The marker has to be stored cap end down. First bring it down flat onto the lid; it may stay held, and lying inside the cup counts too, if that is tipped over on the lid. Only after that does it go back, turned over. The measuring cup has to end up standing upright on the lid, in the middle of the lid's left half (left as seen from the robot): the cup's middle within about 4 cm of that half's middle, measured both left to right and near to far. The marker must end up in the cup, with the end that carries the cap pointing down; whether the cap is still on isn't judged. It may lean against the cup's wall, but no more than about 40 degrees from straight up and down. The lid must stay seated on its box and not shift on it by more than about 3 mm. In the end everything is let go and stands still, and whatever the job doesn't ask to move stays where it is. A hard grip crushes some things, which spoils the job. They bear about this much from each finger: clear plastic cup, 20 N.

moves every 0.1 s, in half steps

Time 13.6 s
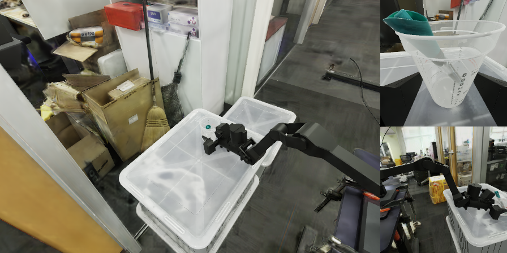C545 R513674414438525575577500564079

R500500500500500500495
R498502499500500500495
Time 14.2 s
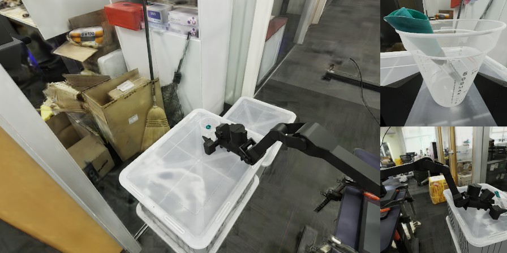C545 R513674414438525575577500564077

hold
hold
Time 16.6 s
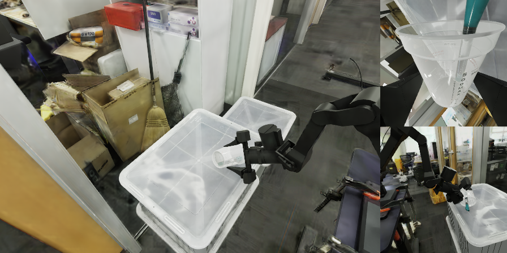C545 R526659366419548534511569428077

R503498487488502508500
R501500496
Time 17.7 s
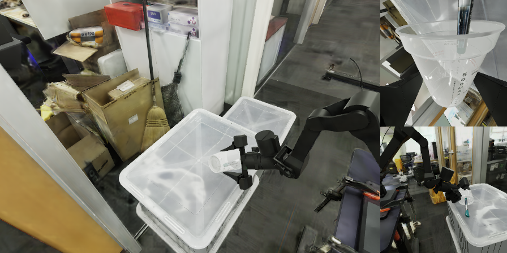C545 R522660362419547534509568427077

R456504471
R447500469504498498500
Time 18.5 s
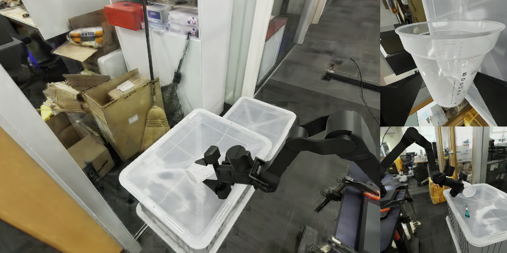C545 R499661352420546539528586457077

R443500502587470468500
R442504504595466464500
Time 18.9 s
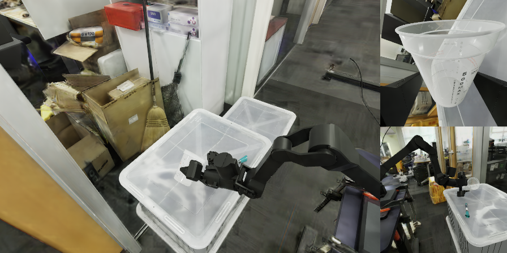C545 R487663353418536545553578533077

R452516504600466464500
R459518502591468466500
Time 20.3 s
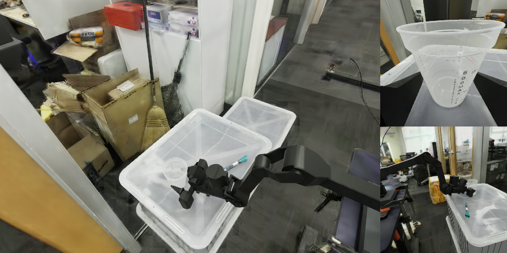C545 R477673353412525542543500590077

hold
R501502498500500500514
R500498500500500500509
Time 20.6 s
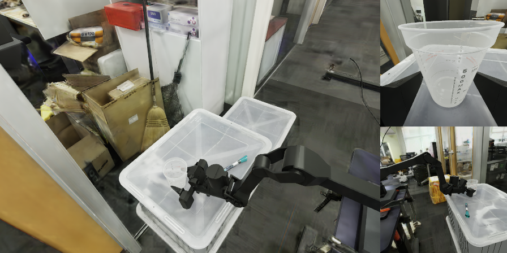C545 R478674353413525542543500590083

R511494496500502500506
R518488494
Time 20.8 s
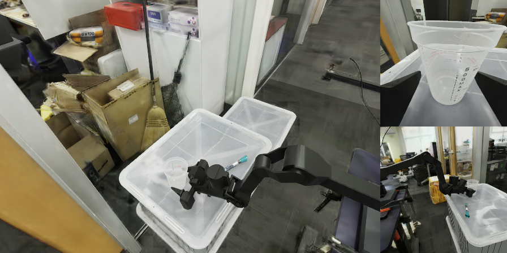C545 R479673353413525542543500590087

R534482484
R546476479
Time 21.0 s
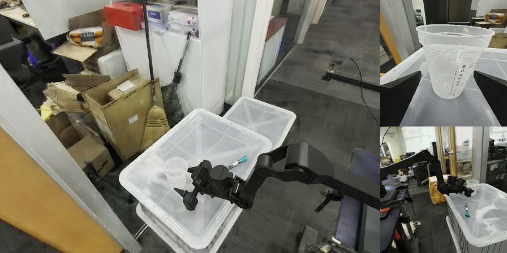C545 R482672351413525542543500590086

R560472477501496493500
R568470481500492484500
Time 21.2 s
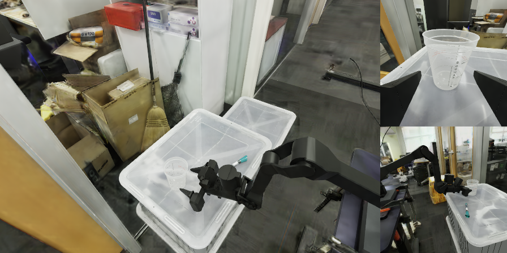C545 R487669349413526542543500590086

R569474489500486474500
R565478494501482467500
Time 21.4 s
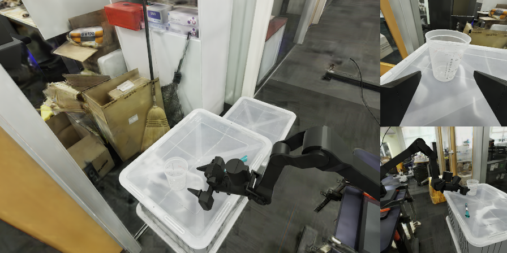C545 R494666348414533538539497592086

R556486505503478453500
R548494514504474446500
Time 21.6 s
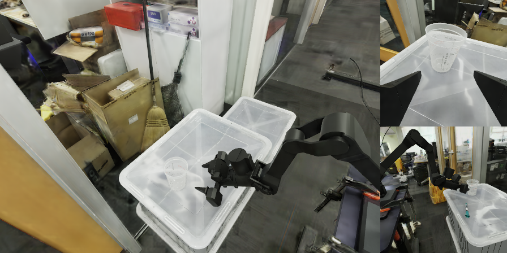C545 R500665348417546532531491595086

R546496523504468439500
R548498527504466433500
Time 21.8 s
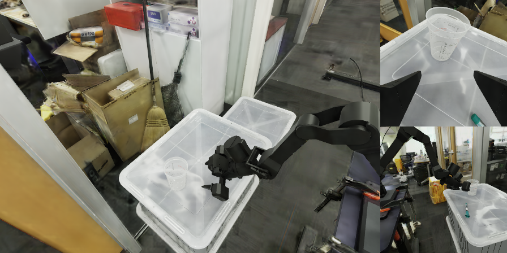C545 R506665351429567521513484598086

R550496531505464426495
R553496531504462423495
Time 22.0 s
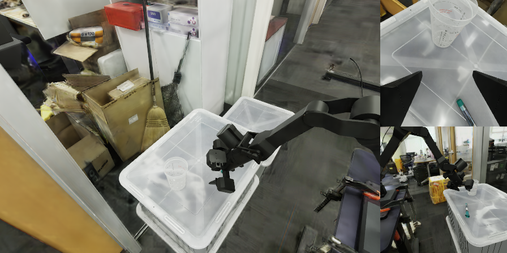C545 R511664353446583513495482598081

R553500533505462426495
R553500533505464429495
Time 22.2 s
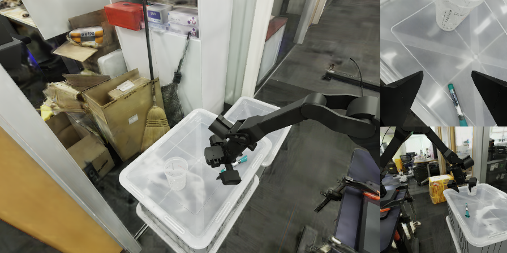C545 R516664357468594508477484596077

R545506530504468436495
R542508527503470440495
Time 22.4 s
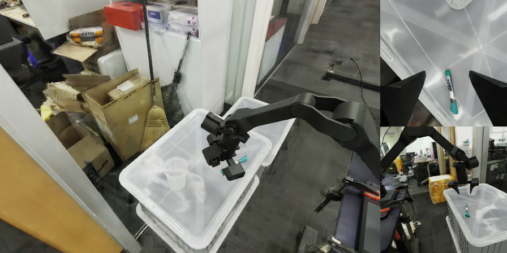C545 R520665359485599506466489593071

R536514522503476450495
R532514518503478459495
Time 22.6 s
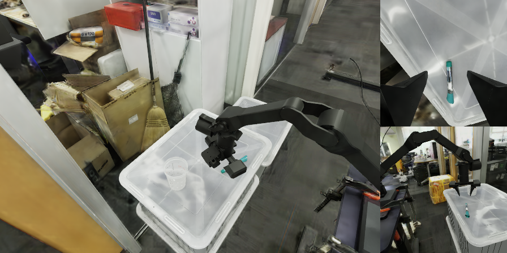C545 R525667361505600506454497589065

R521516515504486470495
R515512513502490478495
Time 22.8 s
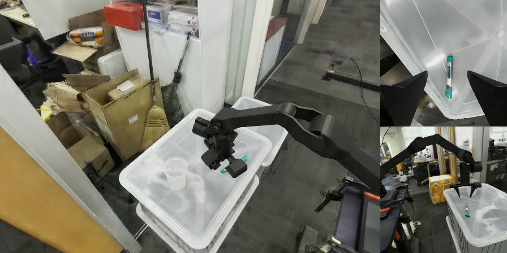C545 R527668362513599507451500587065

R508510506502494488495
R503508503501498496495
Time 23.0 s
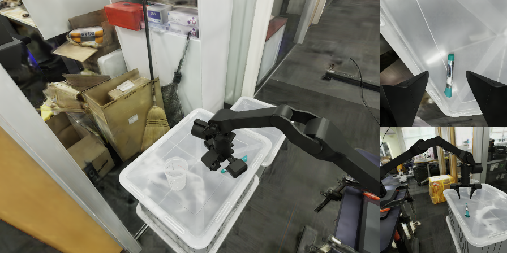C545 R528669363518598508448503586057

R499504502500500500495
R499500502500500500495
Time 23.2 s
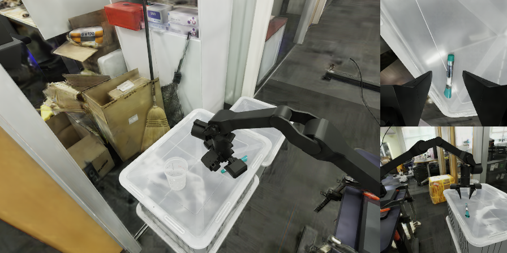C545 R527670363518598508448502585052

R500498500500500500495
R498498499500500500495
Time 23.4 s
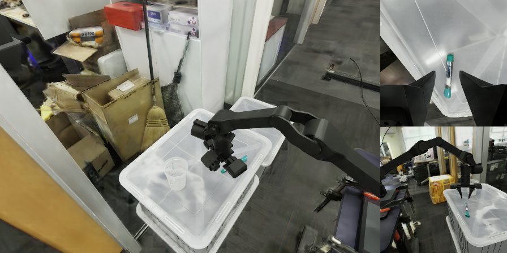C545 R527670363518598508448502585043

hold
R497498500502500501495
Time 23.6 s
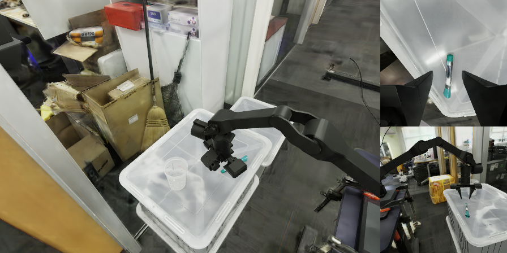C545 R527670363518598508448502585047

R500500500500500500495
R503500500498500499495
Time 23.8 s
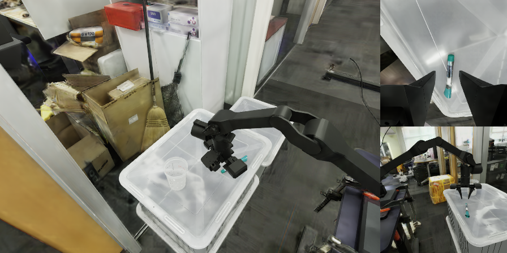C545 R527670363518598508448502585040

hold
hold
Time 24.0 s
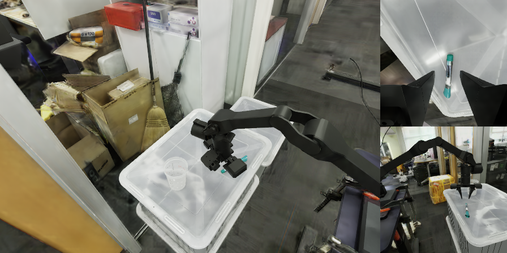C545 R527670363518598508448502585041

hold
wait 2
R496506502499502504496
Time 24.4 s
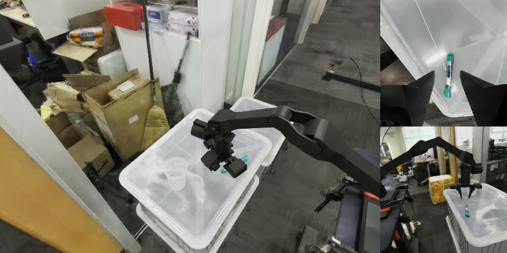C545 R527670363518598508448502586041

R496516505496504507500
R496530507495504509494
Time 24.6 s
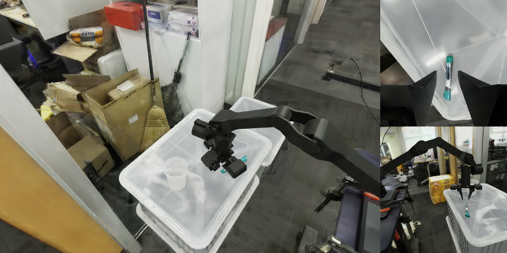C545 R527672364515599506449502586035

R495540509494504511500
R498544506495502509500
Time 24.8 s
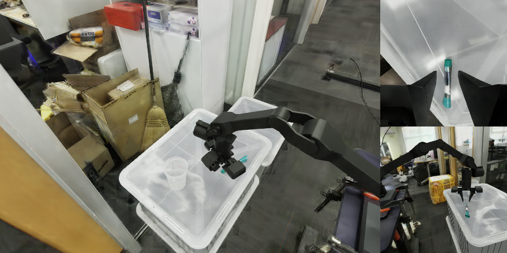C545 R527676365512599504451502587035

R499546502
R500534500
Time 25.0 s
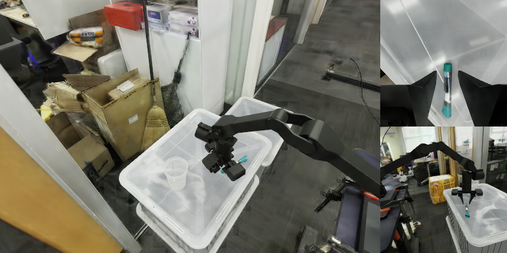C545 R527680365510599503451502587035

R500524500
R499510502500500500495
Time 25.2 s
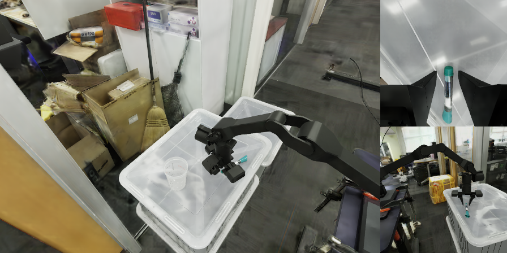C545 R527682364510599503451502587033

R499504502500500500495
R499500502500500500490
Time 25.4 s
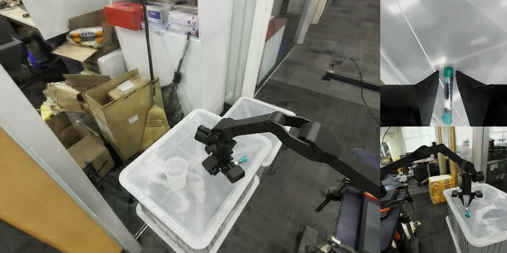C545 R527683365510599503451502587027

R499498502500500500490
R500500500500500500495
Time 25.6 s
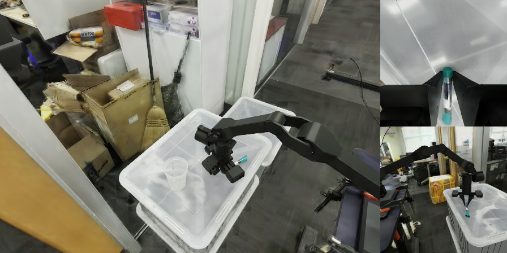C545 R526683365510599503451502587014

R500498500500500500493
R500500500500500500491
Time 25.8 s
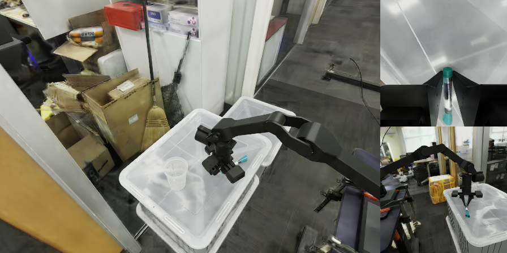C545 R527683365511599503451503587014

R500500500500500500494
R498500499500500500495
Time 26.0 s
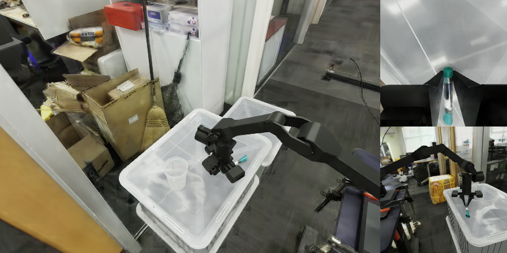C545 R527683365511599503451503587013

R500498500500500500495
R500484500500502503500
